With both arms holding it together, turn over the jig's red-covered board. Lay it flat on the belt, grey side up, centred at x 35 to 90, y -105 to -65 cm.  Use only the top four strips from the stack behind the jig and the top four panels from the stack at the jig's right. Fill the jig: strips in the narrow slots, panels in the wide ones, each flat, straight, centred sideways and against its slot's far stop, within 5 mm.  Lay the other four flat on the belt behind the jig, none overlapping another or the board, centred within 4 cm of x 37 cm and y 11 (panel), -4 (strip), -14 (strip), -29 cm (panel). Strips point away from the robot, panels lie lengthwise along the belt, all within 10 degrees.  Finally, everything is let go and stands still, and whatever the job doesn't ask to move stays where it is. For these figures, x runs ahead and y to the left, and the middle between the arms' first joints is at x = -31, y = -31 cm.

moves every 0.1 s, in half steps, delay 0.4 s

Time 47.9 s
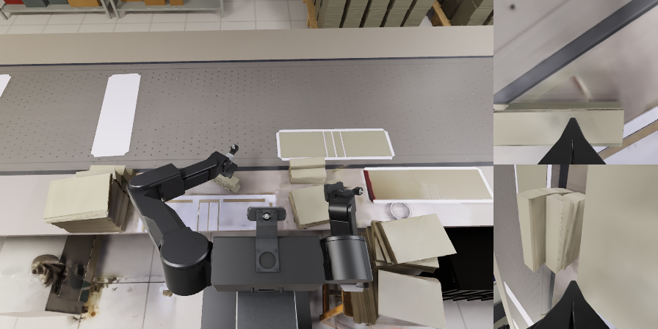C559 R585770383483574565518567428000e605769297 L483789414514596524585501447000e415716362

R517520482492476483500e543474479 L548534446496506499500
R518524483493472478500 L536544457
R522524478492466476500 L517546471
R526522479493468474500 L510542478
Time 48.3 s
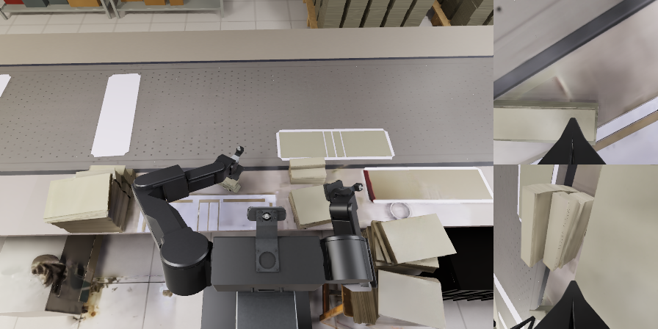C559 R585769384481575564531566432000e611765297 L491787409514596526587501450000e419718364

R522524478492468476500 L494528491
R522524478491468477500 L489520498
R524524478491468477500 L491518496
R524522478492468476500 L491518496e500514493
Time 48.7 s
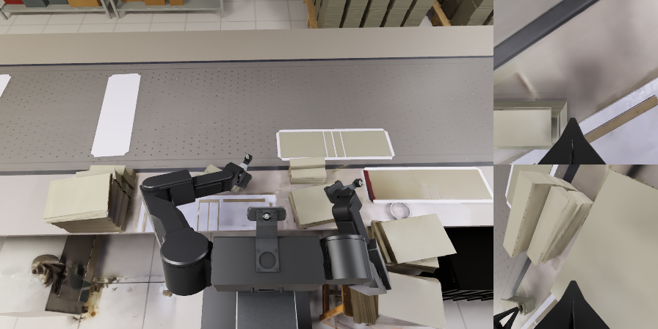C559 R587771382480578559553559440000e620760294 L498792402516596524586499448000e424723364

R523522477491468474500 L491516496
R523522480491468474500 L492516494
R523522480492468476500 L494508498
R527520482493468474500 L496504502
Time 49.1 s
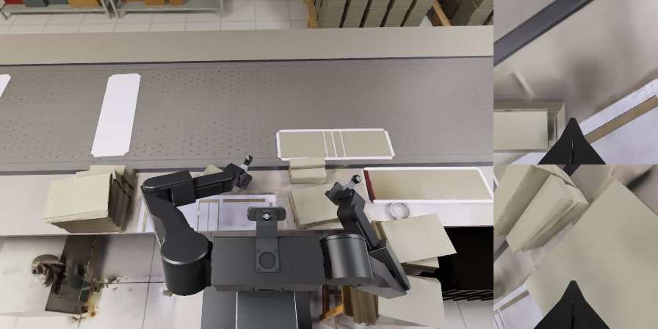C559 R589774381480582554572550451000e629752293 L499793402516596524586499448000e424724364

R528520480493468474500 L497502501
R528520480493468474500e530454498
R529518481493470474500e526458501
R526522479491470477500
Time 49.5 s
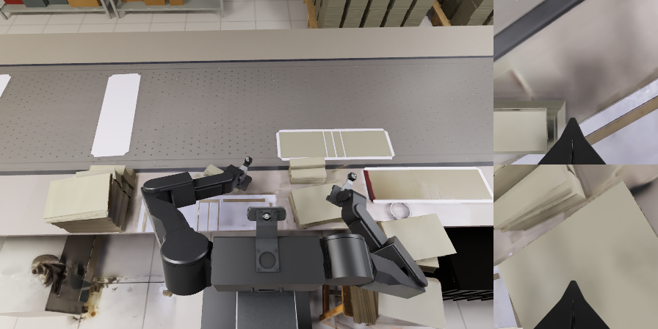C559 R591777378481587546589535471000e638742293 L498794402515596523586500448000e424725363

R528520480492468476500
R532516485493468474500
R526520486496474478500
R523518494498482482500
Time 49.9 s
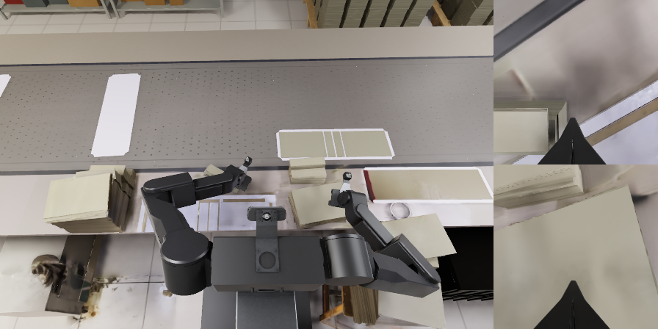C559 R594779377485590542597521490000e643735294 L498795402514596524586500448000e424725363

R516514494498488489500
R514510497499494494500
R514510500
R514514497
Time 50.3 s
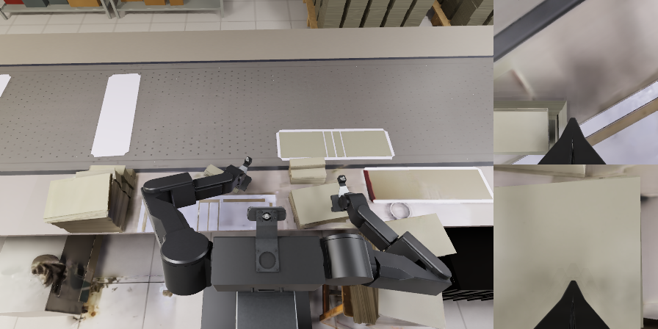C559 R597784373491593535599505513000e647728296 L498795402514596524586500448000e424725363

R511516495
R508512496498498496500
R506510494
R506512494
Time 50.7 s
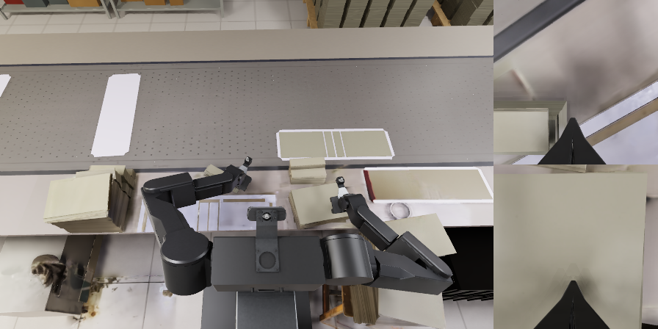C559 R598787373492593535599503516000e647727296 L498795402514596524586500448000e424725363

R507512493
R507512493
R507512493
R507512493
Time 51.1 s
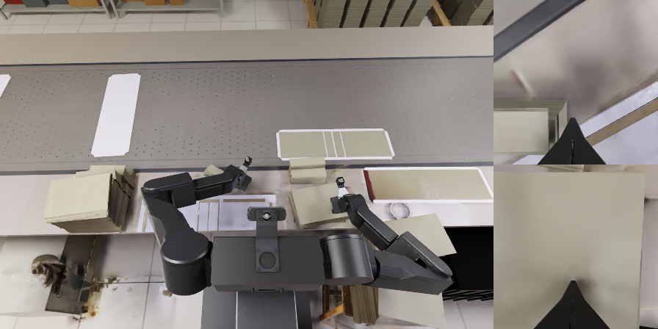C559 R598788374493593535599501517000e647727296 L498795402514596524586500448000e424725363

R507510493
R507510493
R507510493
R507512493
R507512493
R507510493
R507510493
R507510493
R507510493
R506498502 L492500504
R506486509 L484500509
R505472518 L467498521
R503464521 L444498530
R503474514 L426498539501492503500
R499486504 L429494541501492503500
R498494496 L438486542502494501500
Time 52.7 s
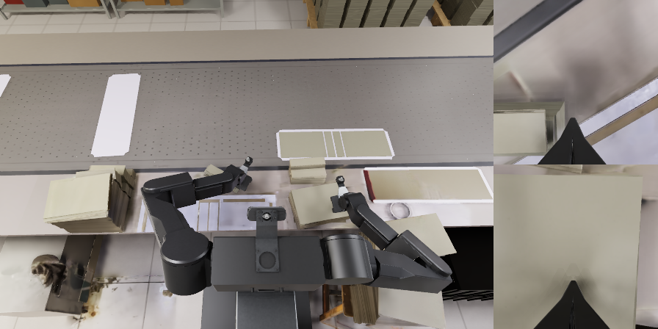C559 R599787374493594534598501517000e647727297 L498794402515596523585499447000e424725363

R498494496 L442482540
R498494496 L442468536502498501514
R502496497 L447456532502500501505
R502496497 L448458535504512498508
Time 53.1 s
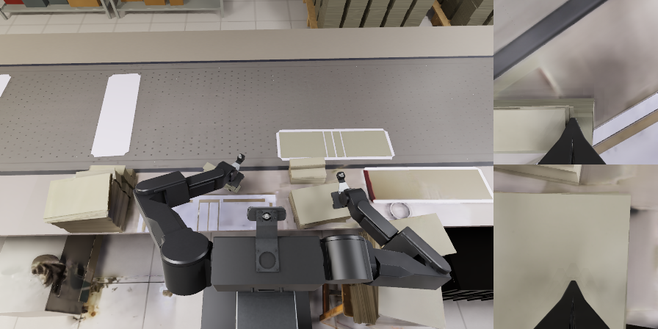C559 R599784377494594534599500517000e647727299 L489795407515596523584499447000e418723361

R503494499 L448468535507526493500e458470479
R499494502 L433484535508526496512e458472477
R497496501 L423490540509524497509
L425494536507528497513
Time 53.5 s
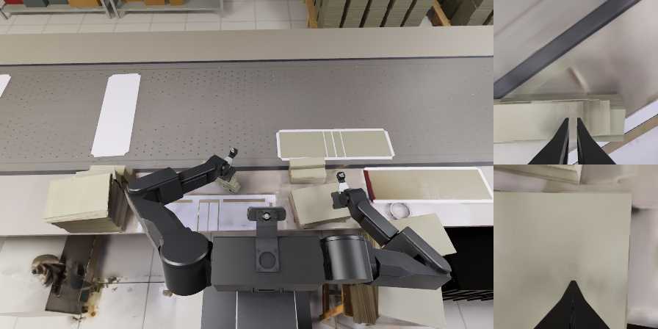C559 R599784377494594534599501517000e647727299 L481790411517596523582499443005e413718360

L427488540508528498509
L426492539508528498512
L429496534506528499508
L433500532504528501510
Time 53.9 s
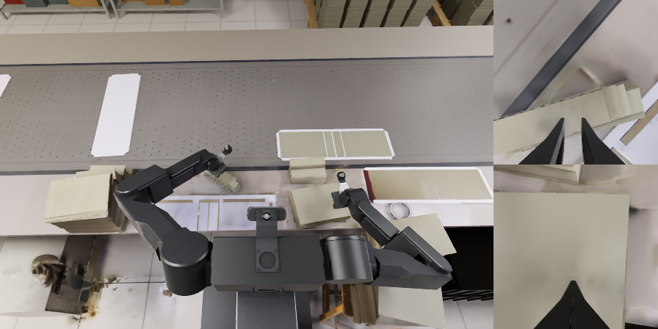C559 R599783377494594534598500517000e648726299 L474787415529593521565497424017e407713357

L443498531503528499506
L457498529501530498508
L473500530502534497505
L478498529501534496508
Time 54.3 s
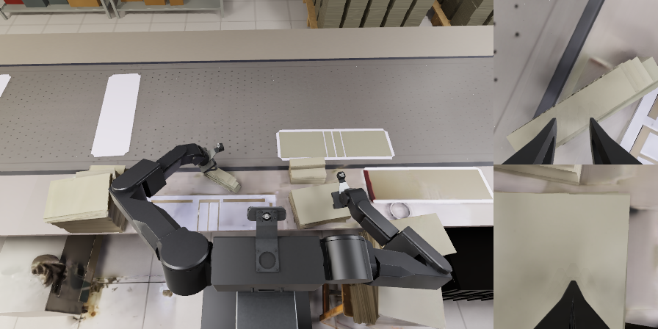C559 R599783377493594534598501517000e648726299 L466785420539590517542499409031e406708357

L473496530501530496506
L470492530502530497508e558482543
L475492527501526496506
L490490522501516496500
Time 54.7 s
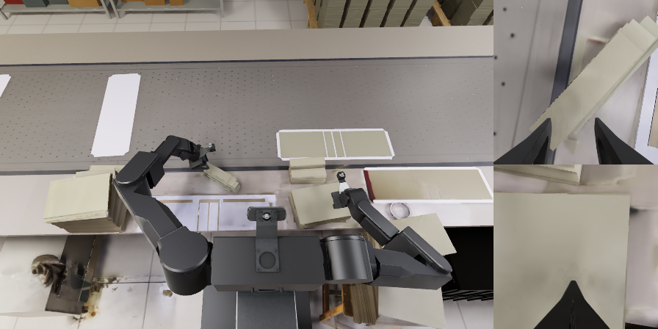C559 R599783377493594534598501517000e648726299 L458786422546589506516499401040e410704362

L491492518501516503506
L489494512501518498505
L484496516502520501500
L487496513501516503500
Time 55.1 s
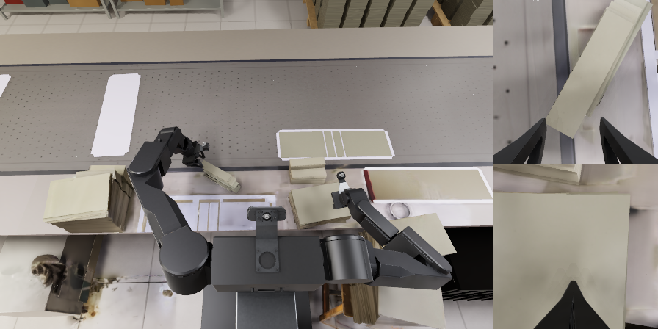C559 R599783377493594534598501517000e648726299 L453786425550587496494499400049e420702370

L488494514501514503500
L486492514502514501500
L488494514502508504500
L495492511
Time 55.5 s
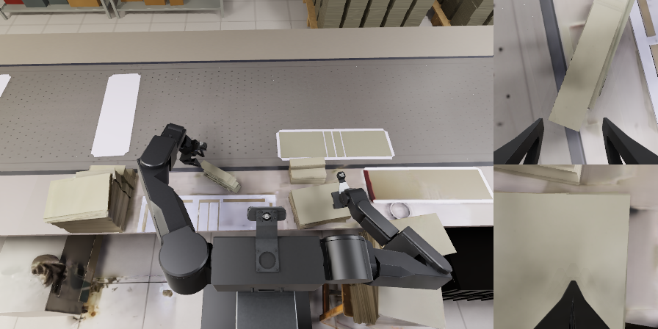C559 R599783377493594534598501517000e648726299 L452786427551585489480499402054e428699374

L499490509
L502490508
L500490507
L500490507
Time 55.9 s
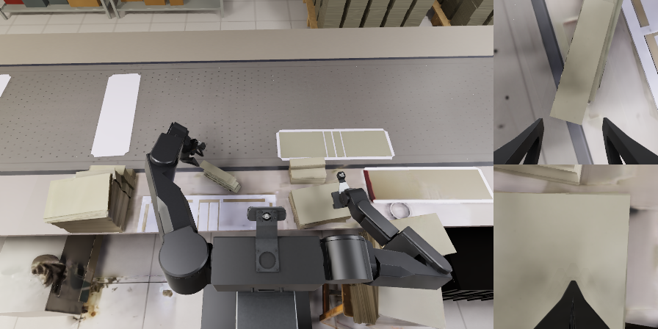C559 R599783377493594534598501517000e648726299 L450786427550585485473499404054e435700377

L501492506
L502496504
hold
hold
hold
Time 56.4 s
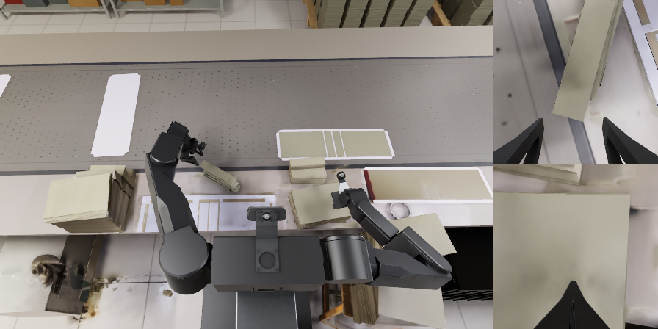C559 R599783377493594534598501517000e648726299 L450785428550586485473499404054e435699377

hold
hold
R523500491 L505500496500494500500
R543502483 L512500493501488503500
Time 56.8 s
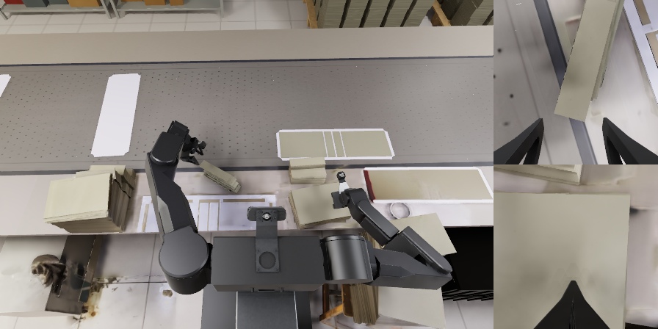C559 R599783377493594534598501517000e648726299 L450785428549586485472500404054e435699377

R569506469 L528496487499482497495
R577510468497504498500 L521496483499478497495
R586514466495506497500 L517498478499476497500
R566516477495506497500 L511506476498486496500
R556522482496506495500 L521506473497482498494
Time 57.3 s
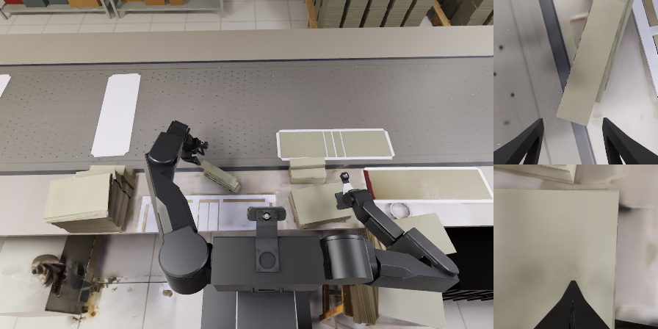C559 R602782376492593535598501518000e649722297 L451786429547588488476499403054e434698377

R547530484 L528504476498470506494
R545544480494506498500 L540500466498466499490
R534546489495506497500 L530510460498464503494
R517536497497506498500 L534506460498466506491
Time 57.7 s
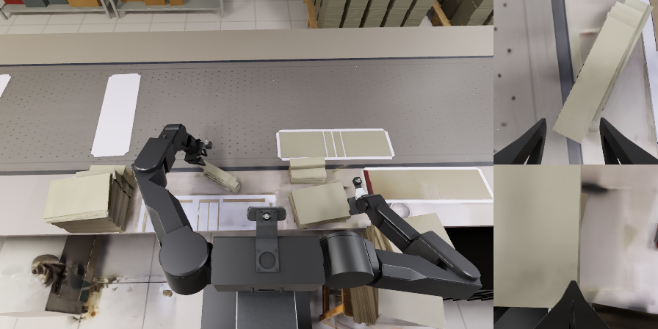C559 R613782371493593535598501519000e654710292 L456785427548587495491500400049e423700371

R506532494e493530493 L545498458498470503495
R501524496 L548496460498472503491
R501516498 L547498459498470503494
R492514494 L544498460499468504491
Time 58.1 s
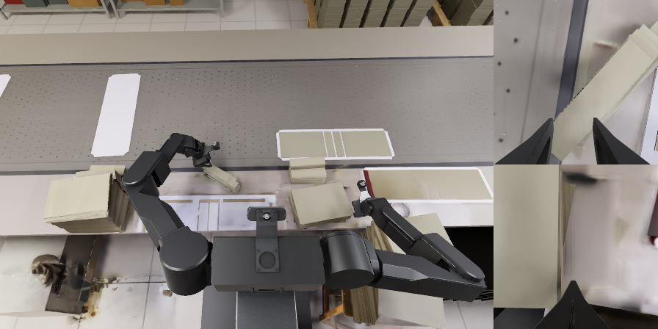C559 R619786369493593535598500518000e654708290 L462786424540591508522500402035e412709362

R478512490499506502500 L542498459499468504494
R461510486499508504500 L547496459499468502491
R446508480499508504500 L547496462499468502494
R440510474499510504500 L553496461499470502493
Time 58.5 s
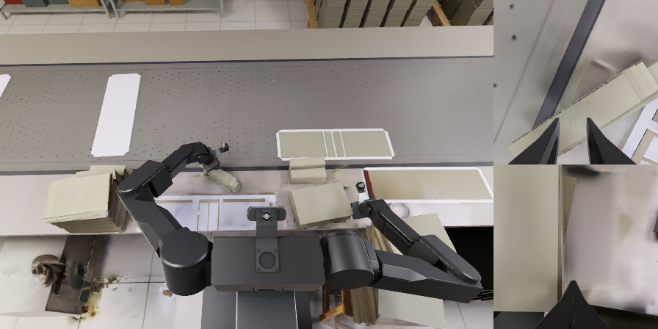C559 R619789368494594534599500517000e654710290 L471787420531594518546501411023e408714358

R436512469498512506500 L566496463499472502500
R441512473498510506500 L567500465499472502500
R448512477497506508500 L560504468501474503500
R468500483497502508500 L545518472500484500493
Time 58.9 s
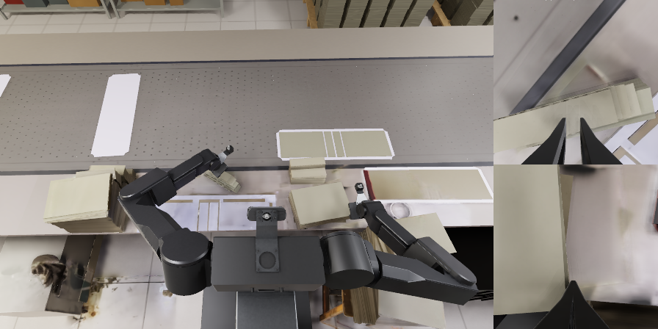C559 R617789367498594535599498510000e653713289 L474787416520595524567504426013e408719355

R482488488 L536532476498494499493
R489474498499502504500 L513538485
R491464506501504503500 L505536489
R469464525506508506500 L497526493
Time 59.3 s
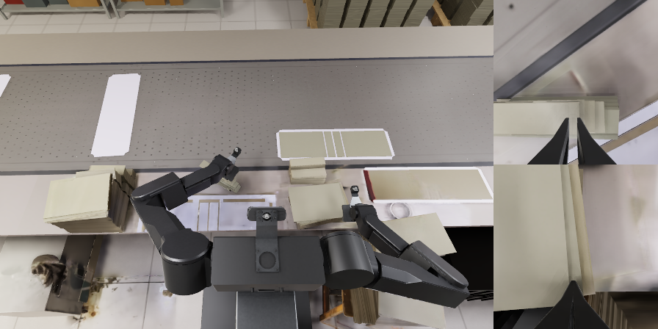C559 R610788364501593536600499501000e651719288 L485788411509596528584508446004e416726357

R446468541509514511500e474566521 L497516493
R439478541511510512500e468574522 L500510493
R425490529508510517500 L502508494
R433486535508514513500 L502508494
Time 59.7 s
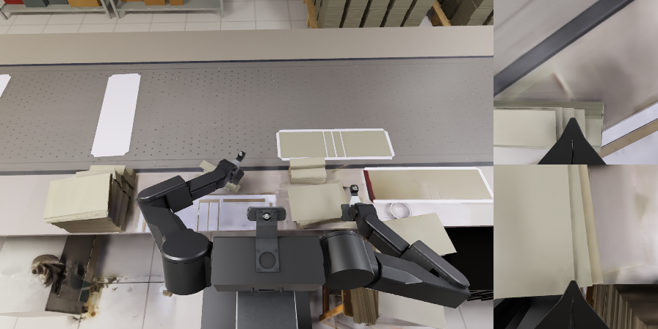C559 R608784364500594535600501498000e650720288 L488793409509596527585507447000e419730357

R429482541510510514500 L502508494
R428486536507508514500 L500508493
R440488532507510512500 L502508494
R440488532507508512500 L499504497
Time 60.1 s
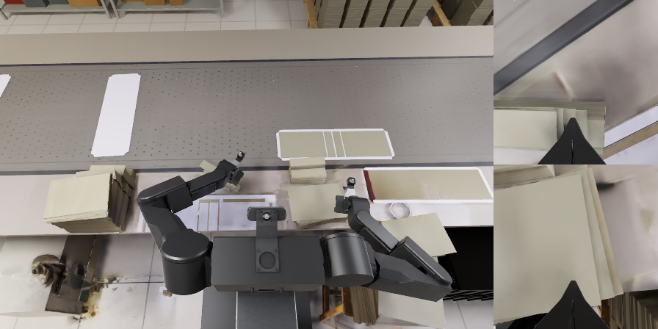C559 R600778371499592540599506488000e646730293 L488793409509596527585507448000e419730357

R448492523505506511500
R456494519503504509500
R463496516503504507500e486508539
R468496515504502505500e490502537
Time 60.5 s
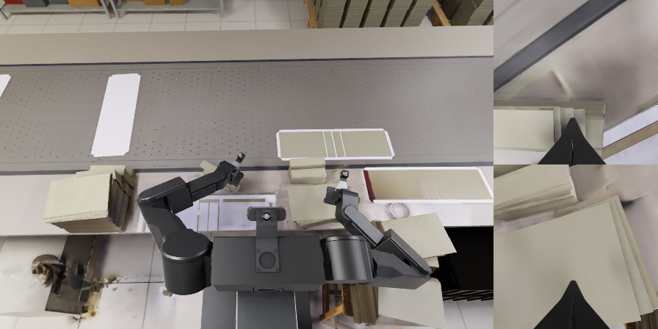C559 R590774378497589546597514479000e639739302 L488794408509596527585507447000e419731357

R471496512502498504500
R474498507499500504500
R473500508501502506500
R471498512503502507500
